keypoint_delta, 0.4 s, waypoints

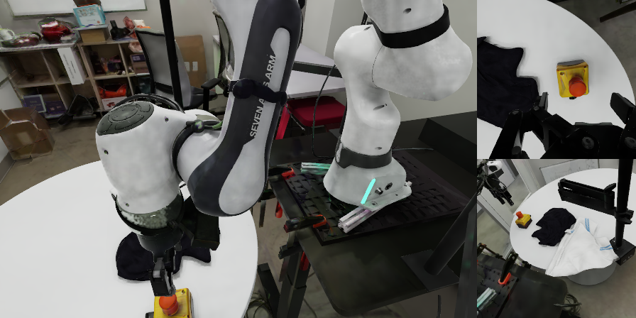R -128 479 281, 2 100 1, 5 1 -100, 83. Camera 659, 0 59 80, 100 0 0

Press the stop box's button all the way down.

R505494503499500494499499503
